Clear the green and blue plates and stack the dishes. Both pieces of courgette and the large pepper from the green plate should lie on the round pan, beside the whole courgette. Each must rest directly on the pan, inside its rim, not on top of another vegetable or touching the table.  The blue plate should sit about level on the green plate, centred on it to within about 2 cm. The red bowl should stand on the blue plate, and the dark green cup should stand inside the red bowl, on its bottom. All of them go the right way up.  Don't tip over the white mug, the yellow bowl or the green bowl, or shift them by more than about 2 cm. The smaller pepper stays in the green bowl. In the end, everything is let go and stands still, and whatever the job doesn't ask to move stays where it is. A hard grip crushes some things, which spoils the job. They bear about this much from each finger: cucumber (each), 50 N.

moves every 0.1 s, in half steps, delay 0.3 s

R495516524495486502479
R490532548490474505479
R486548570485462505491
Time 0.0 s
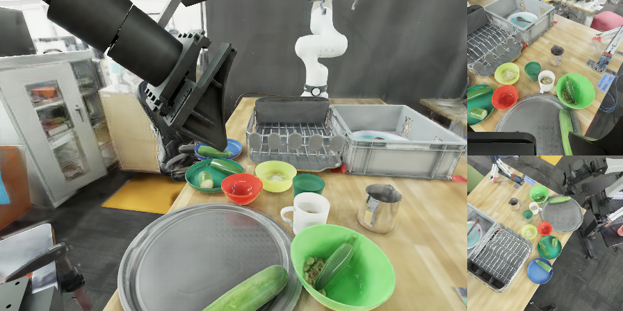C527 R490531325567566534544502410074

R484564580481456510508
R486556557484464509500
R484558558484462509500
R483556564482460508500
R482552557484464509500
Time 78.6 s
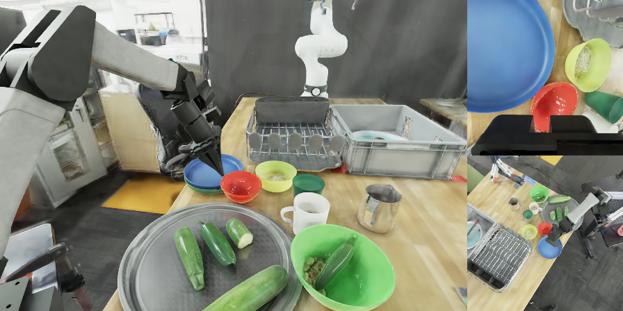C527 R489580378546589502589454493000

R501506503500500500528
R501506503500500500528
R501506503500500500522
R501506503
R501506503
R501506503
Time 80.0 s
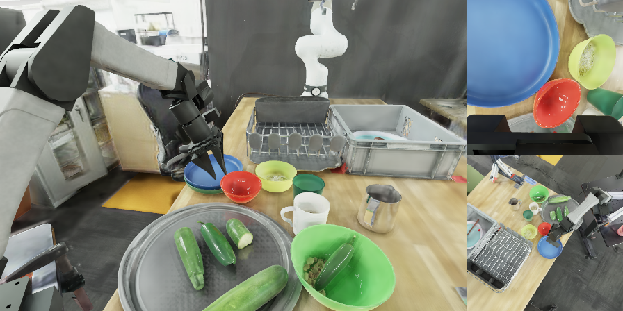C527 R487580377544590500590456494029

R501540503
R501538503
R501534503
R502532501499504502500
R504532500
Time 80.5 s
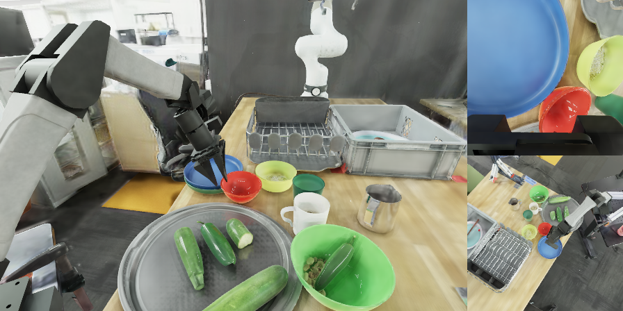C527 R488587378543590498590457494029

R505530498
R507530498
R505524498
R503518499
R500514500
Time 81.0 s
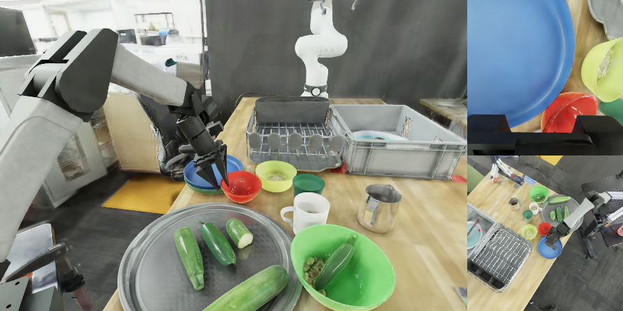C527 R489590379542591498590458493029

R500512500
R500512500
R500512500
R500510500
R500506500
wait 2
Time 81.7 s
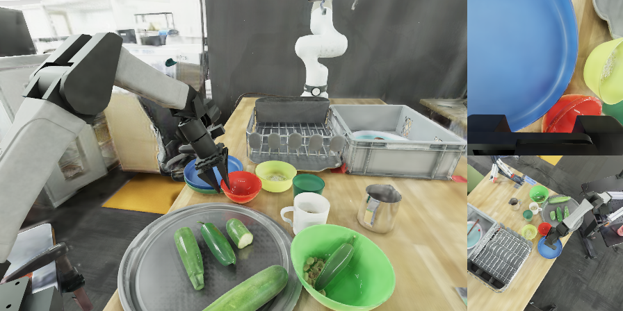C527 R489593378542591497590458493029

hold
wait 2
R500500500500500500471
R500500500500500500471
R500500500500500500486
hold
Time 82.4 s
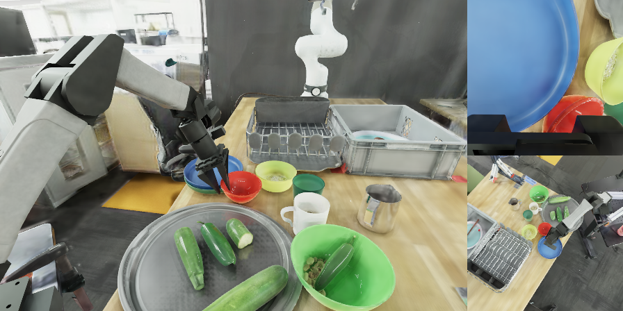C527 R489593379542591497591458492021

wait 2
R501488503503500499496
R504478506505500498496
R504468506506500496496
R502460505506500496496
R504442506509500495496
R504426506511500494496
R504400506514500491496
R505376509520500488496
R505390509519500490496
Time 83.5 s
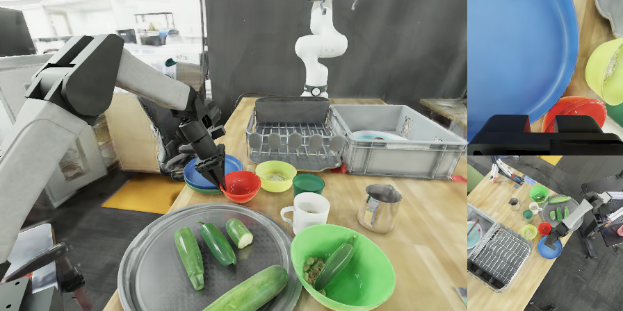C527 R489593378541591497591459492005

R504418506514500491496
R502448501509500495496
R499462497
R499464497
R499464497
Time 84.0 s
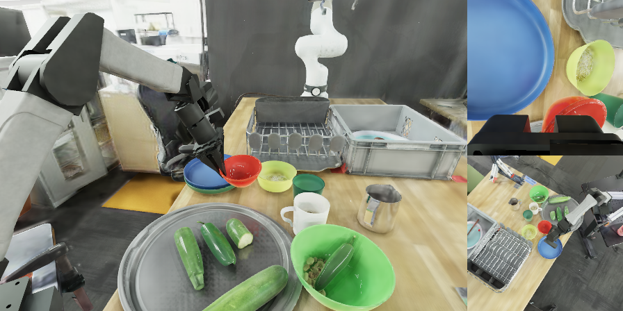C527 R490582380544590502589456490005

R500464500506500496496
R500470500
R499484497
R498502495
R498512495
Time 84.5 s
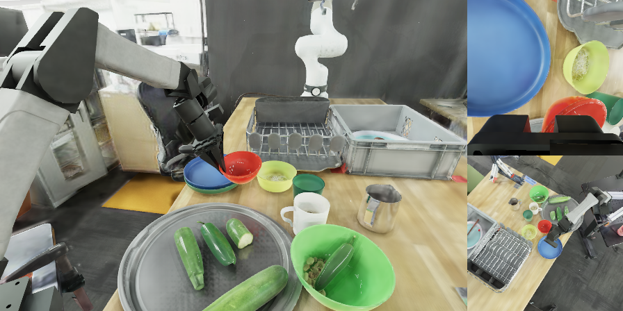C527 R490578380545589504589455489005

R498512495
R498512495
R498512495
R498512495
R498512495
R498510495
R499508497
R501506498
R500506500
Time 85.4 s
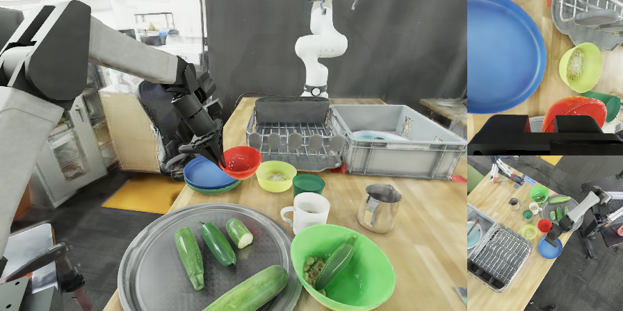C527 R490576380546589505588455488005

R500506500
R500506500
R500506500
R500504500
R500506500
R484506518495486502496
R469508535490472503496
R458508548488460504496
R446504567488448504496
R443496579490444505496
R445492584491442505496
R448492583493444506496
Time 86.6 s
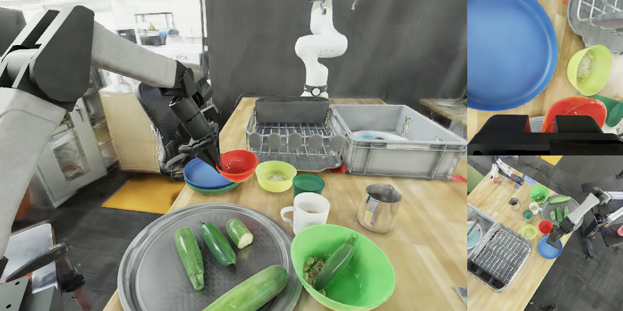C527 R486579381544590504590456499005

R450494579493444506496
R462494564496458505496
R467504556498464506496
R472510549499468504496
R474514545499470504496
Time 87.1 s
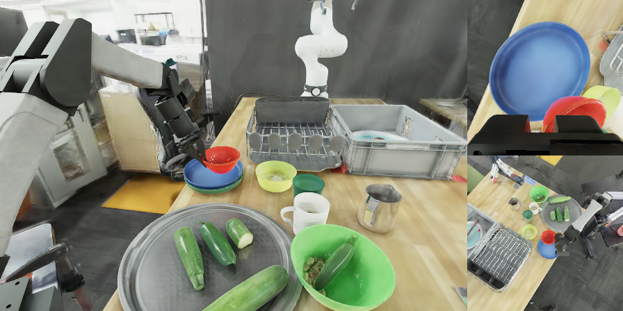C527 R476580392538592508587461531005

R474512545501474503496
R481510544506480502496
R486506540508484501496
R489508532507488503496
R488512525504490501496
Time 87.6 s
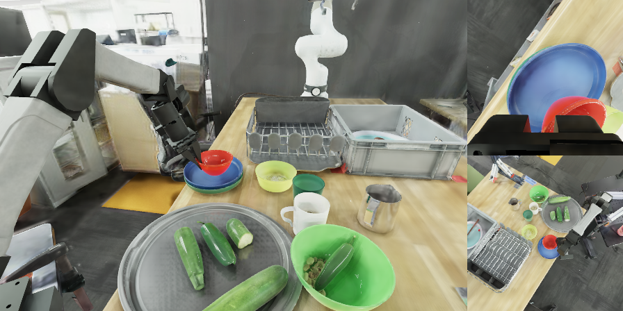C527 R473584396535593508582465545005

R486518520503490503496
R486522518501490503496
R483518515500490504496
R483518510499492504496
R485516511500492504496
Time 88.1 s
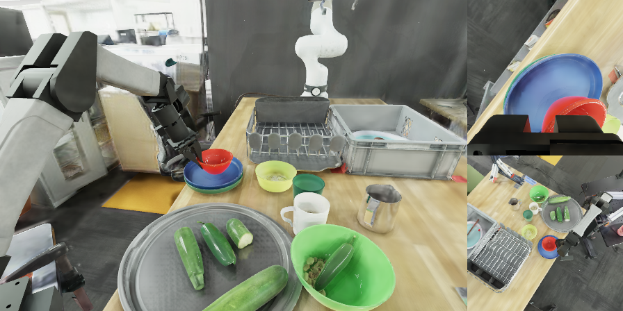C527 R473586399535593512580463546005

R485514511500492504496
R485512511500492504496
R485510511499492502496
R486510509499494502496
R488508508
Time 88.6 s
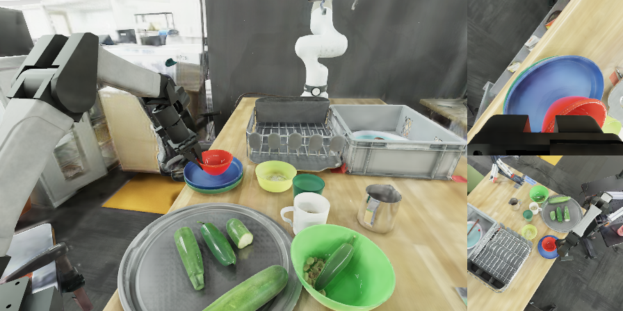C527 R473587399535593513580463547005

R494504504
hold
hold
hold
R502498501502500501521
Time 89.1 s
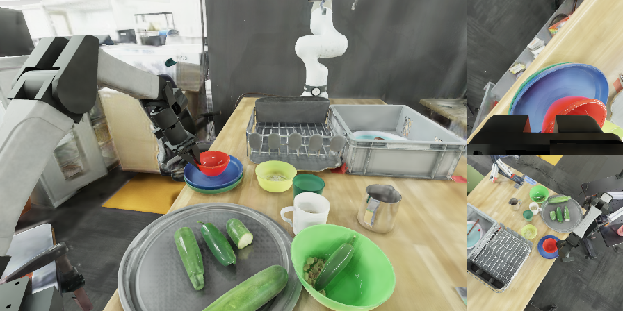C527 R471588400533593513579465550005

R502498501502500501521
R501498498500500500518
hold
hold
hold
hold
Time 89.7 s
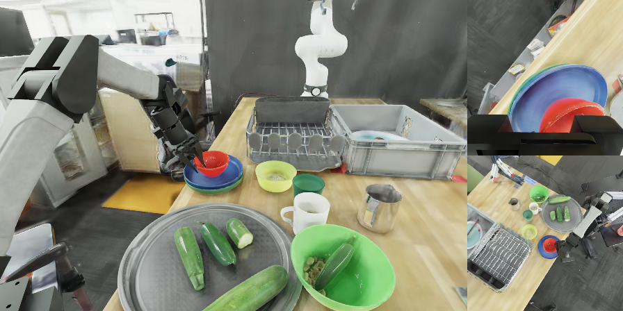C527 R471588401533593514579464550026

R502486501503500499500
R503474503505500498500
R503468503505500498500
R500462504507500498500
R499452504507500498500
R499442502508500497500
R497424503510500495500
R496408505515500495500
R521412491520508499500
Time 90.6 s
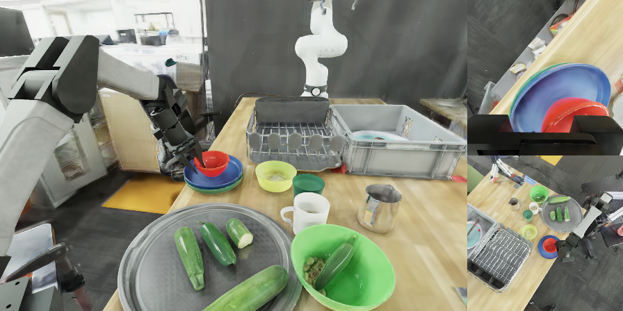C527 R471589400533594512579466550026

R546426477524516505500
R552444471523518507500
R571454461524526510500
R576456459524528510500
R568452464526528510500
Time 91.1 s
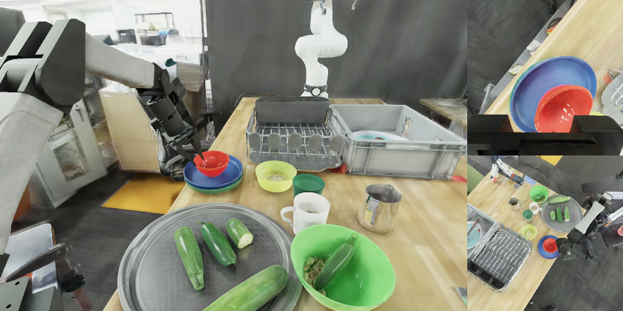C527 R472580398532593517580464547026

R568448464529528509500
R569446462531528510500
R566446464530526512500
R569446461528528511500
R570448463529528509500
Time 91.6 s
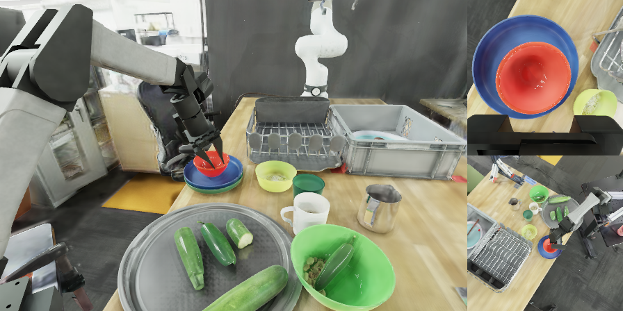C527 R487579388529593520589466529026

R569444467529528509500
R573438468531528508500
R578430471534528507500
R580430471533526504500
R579432469532528506500
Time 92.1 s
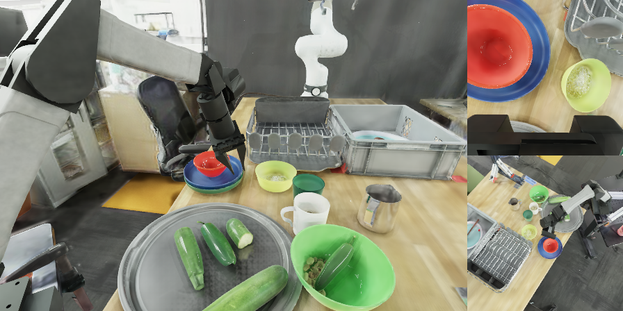C527 R500578378524594525596473509026

R576440470530526505500
R570450474528524507500
R547466484519518505500
R539482489515516506500
R537490489512514507500
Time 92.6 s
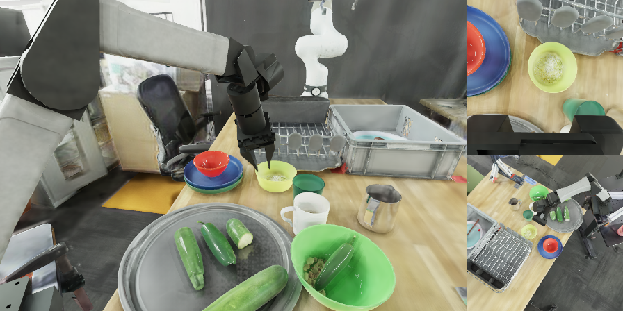C527 R515570369525590535597478488026

R539490489512514507500
R537486489513514505500
R536484486512514503500
R531488493510512502500
R529492498510512502500
